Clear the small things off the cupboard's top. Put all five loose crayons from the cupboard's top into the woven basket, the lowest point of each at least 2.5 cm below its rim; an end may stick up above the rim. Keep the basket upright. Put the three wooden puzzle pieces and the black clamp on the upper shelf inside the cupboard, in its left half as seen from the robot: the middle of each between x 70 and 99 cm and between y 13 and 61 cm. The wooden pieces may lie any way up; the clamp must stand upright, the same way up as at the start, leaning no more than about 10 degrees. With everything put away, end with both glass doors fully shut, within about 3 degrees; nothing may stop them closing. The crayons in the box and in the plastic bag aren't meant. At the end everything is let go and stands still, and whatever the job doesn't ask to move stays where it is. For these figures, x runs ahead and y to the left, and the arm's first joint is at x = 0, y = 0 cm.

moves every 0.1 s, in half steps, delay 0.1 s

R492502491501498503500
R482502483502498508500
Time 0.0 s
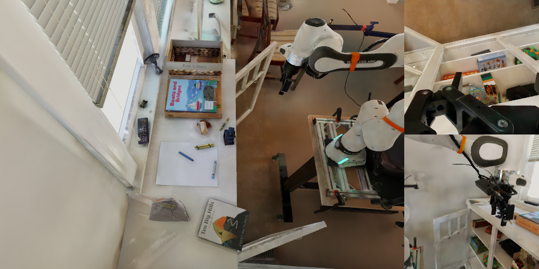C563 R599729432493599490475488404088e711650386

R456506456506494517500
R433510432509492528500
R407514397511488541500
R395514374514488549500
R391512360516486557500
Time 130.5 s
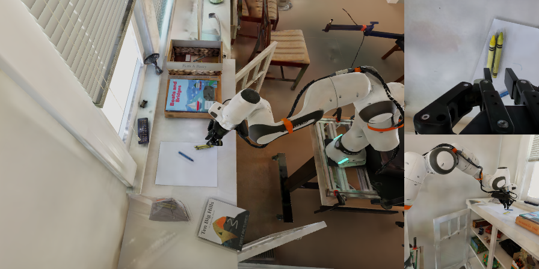C563 R507745366459591493519501402023e652668378

R508496502
R507494504
R505492503
R503496502
hold
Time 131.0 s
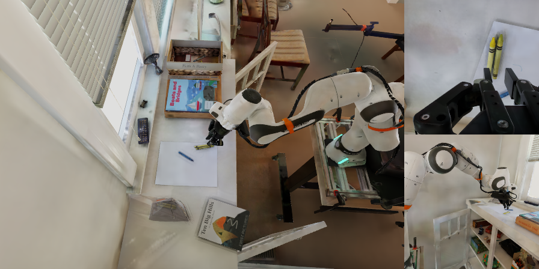C563 R508745367459591493518501402023e652667378

hold
hold
hold
hold
hold
R492510498500500500521
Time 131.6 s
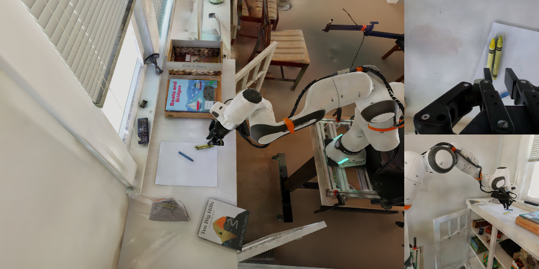C563 R508745367459591493519501402023e652667378

R485520494500500500521
R475534491500498500519
R466548487499498502510
R460552489
R459548491
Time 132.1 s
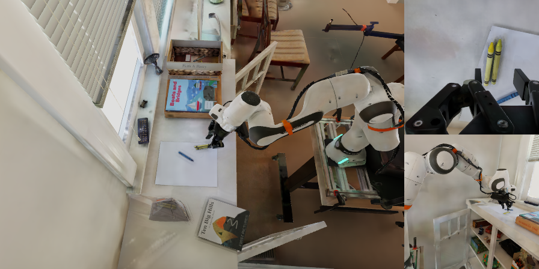C563 R508750366459591493519500402044e651668377

R460538493
R462528494
R466518495
R469512494
R473506494
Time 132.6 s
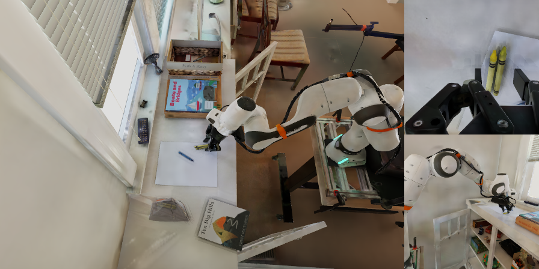C563 R505756366459591493518500402044e648671377

R475502495
R478502494
R478502494
R478502494
R480502495
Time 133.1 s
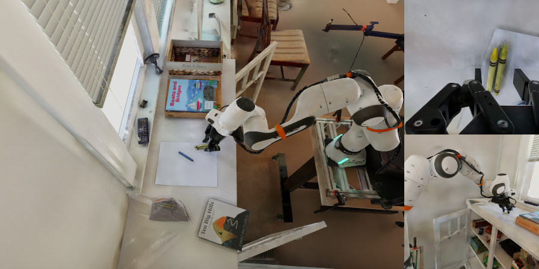C563 R504756365459591493518500402044e647672377

R486502497
R491502500
hold
hold
R504498505
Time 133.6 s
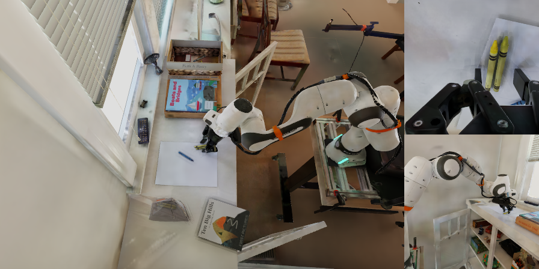C563 R501756364458591492519500402044e645674377

R505498503
R506500501
R507500499
R505500498
R507500499
R506500501
R506500501
R506500501
R506500501
R506500501
R506500501
R506500501
R506500501
R506498501
R504498500
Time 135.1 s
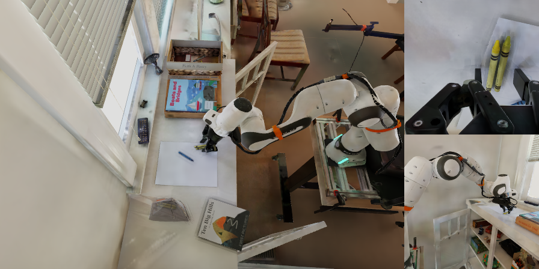C563 R501756365458591492519500402044e645674377

R504498500
hold
hold
hold
hold
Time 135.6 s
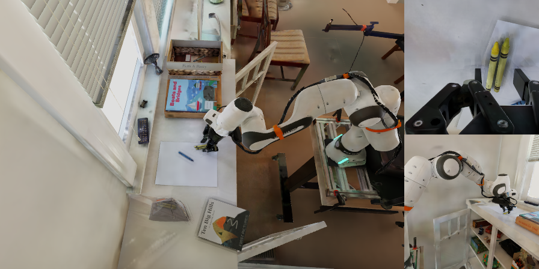C563 R502756365459591492519500402044e645673377

R498500499502500501460
R498500499502500501460
R498500499502500501460
R498500499502500501469
R498500499502500501478
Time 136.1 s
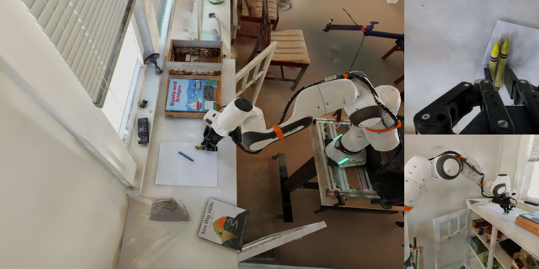C563 R502756365459591492519500402014e645673377

R498500499502500501486
R498500499502500501486
R499500502502500501486
hold
R498500503
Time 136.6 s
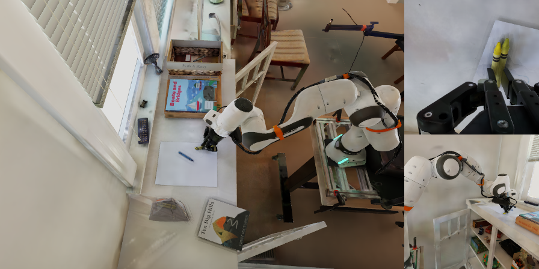C563 R502756364459591492520500402014e645673377

R498500503
hold
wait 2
R499488502
R499478502
R501450519
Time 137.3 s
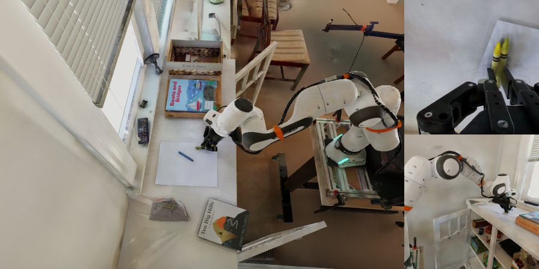C563 R502755365458591493520501402014e646673377

R503428536500504500490
R505416581503508499490
R505414618504510498490
R503418644505512498490
R501424657504512500490
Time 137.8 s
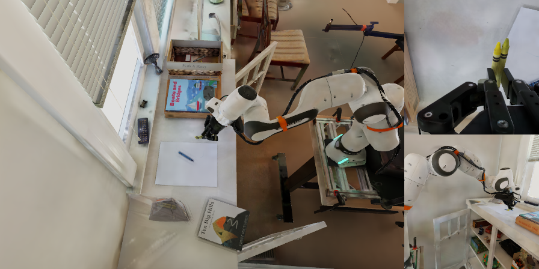C563 R503742379456590497514504401014e649669380

R500428659504512500490
R497430655504512500490
R498432650504512500490
R496434649504512500490
R498440650504512500490
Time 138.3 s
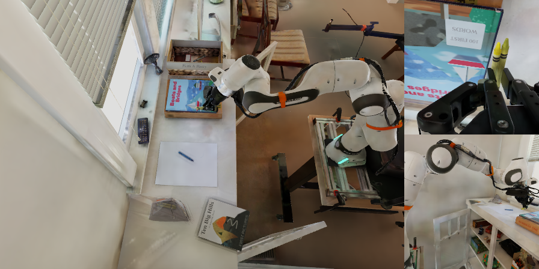C563 R504729411454589506504509400014e652668387

R498444653504512500490
R496450657503512502490
R495456658503512502490
R493466659502510504490
R493474659502510504490
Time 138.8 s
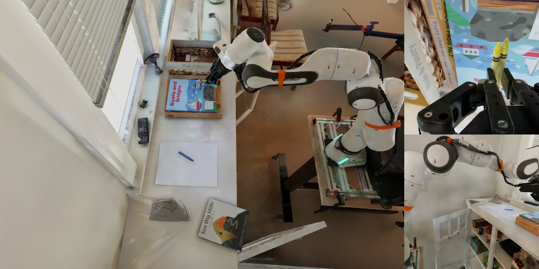C563 R508718443453587516493514401014e652669394

R493482659502510505490
R494486660502510505490
R494490660502510505490
R496492661502510505490
R493500659501510507490
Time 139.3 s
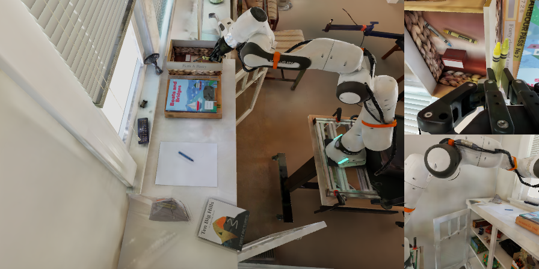C563 R512714475453585524483519403014e648674403

R488506654501508507490
R473540625501504507490
R457570595
R444600554
R433616524495496504490
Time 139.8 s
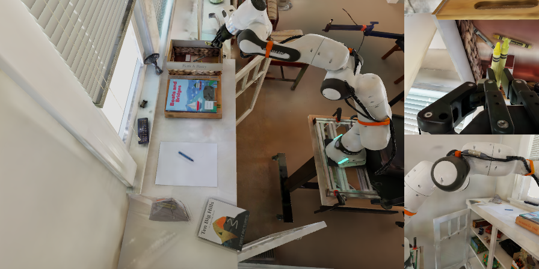C563 R514721499454584529477521405014e643685413

R432612510496496507490
R434602506498496508490
R443582507497498510490
R451566505497498510490
R459546504495498509490
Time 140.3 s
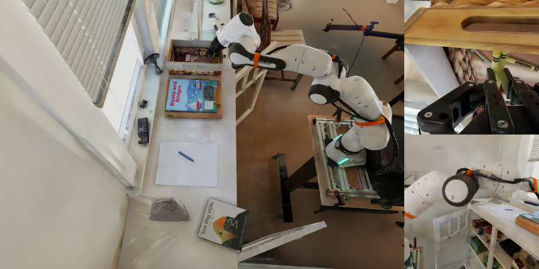C563 R507740500455584529479522405014e637696417

R467532502495498509490
R471520502494500510490
R476514502494500510490
R478510502494500510490
R480508503493500508490
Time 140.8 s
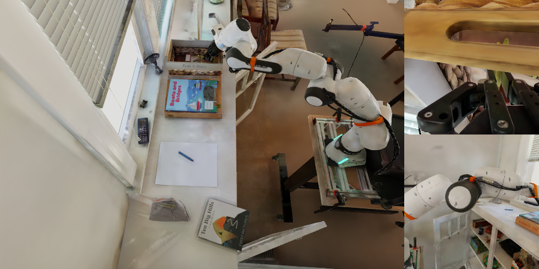C563 R505743500454584530479522405014e636701418

R481506501493500508490
R481508501493500508490
R484508500493500508490
R484508500492500507490
R486506501494500506490
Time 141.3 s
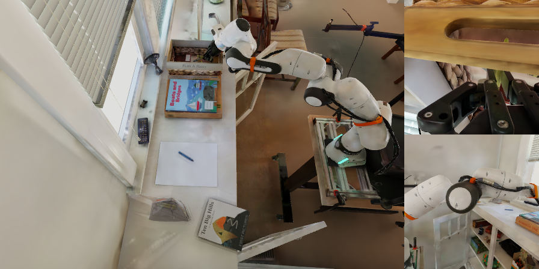C563 R504744500453583529478521405014e635702418

R488500500497500505490
R492496498
R496490495
R498490495
R502494497
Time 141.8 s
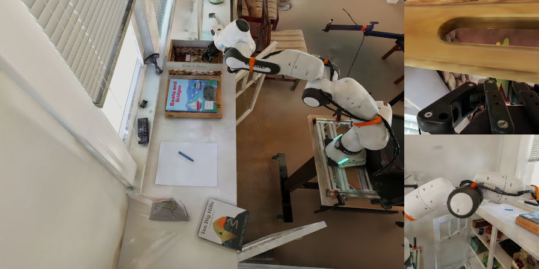C563 R502745501451582528478519404014e635705419

R504498498
R504502498
R504502498
R504502498
R504502498
R504502498
R504502498
R504502498
R504502498
R504502498
R504500498
R504498498
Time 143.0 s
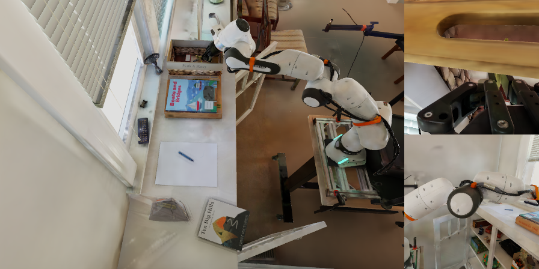C563 R502745501451583527478519404014e635705419

R504496500
R504496500500500500516
R503498502500500500516
R502498501500500500516
R499500502500500500509
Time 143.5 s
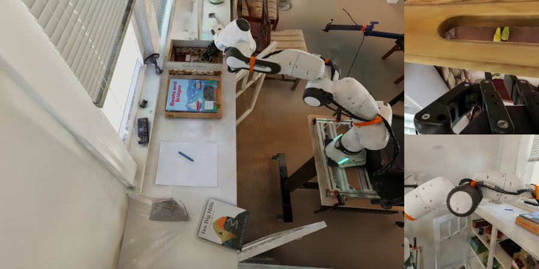C563 R502744500451583527478518404030e635703419

hold
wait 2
R502490501
R504480500
R515448497
R525420496
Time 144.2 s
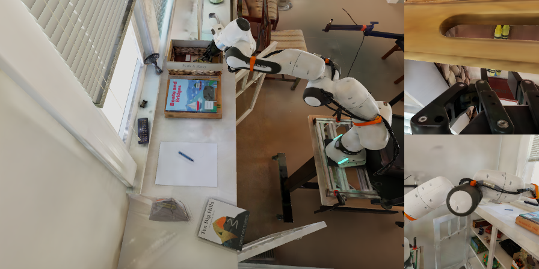C563 R503742500451583527478518404031e636701419

R539384492
R550362489
R545364457
R535376426498502496500
R510426381496504495500
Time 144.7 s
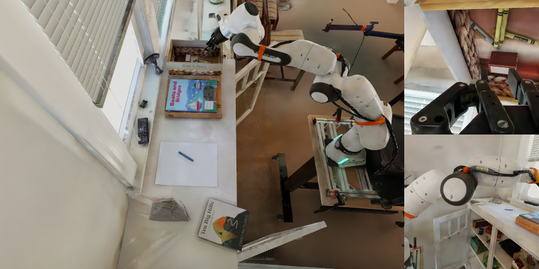C563 R508718497449582527478518404031e639692415

R490472352494508494500
R475508337495510493500
R470526334497512494500
R466526341498512495500
R465520347499512497500
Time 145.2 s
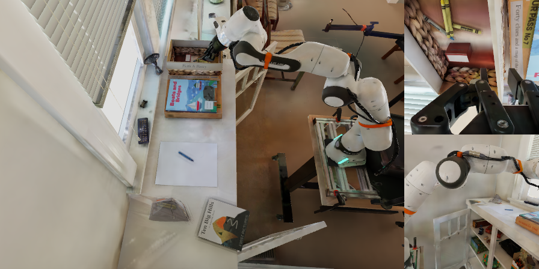C563 R502716465453585524476513404031e641681402

R465516351500512500500
R466514354499514502500
R467518352501514503500
R468520351501514503500
R469526349501512503500
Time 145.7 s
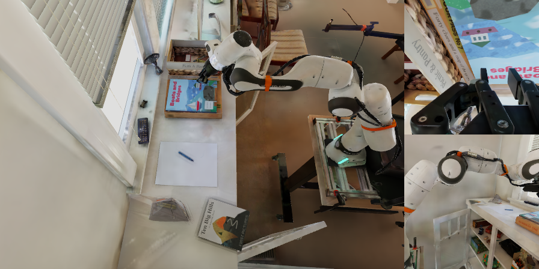C563 R496720434456587523471511405031e640679390

R470528350500512504500
R472532351501514507500
R474536352501514510500
R474540352502514513500
R472544351503512515500
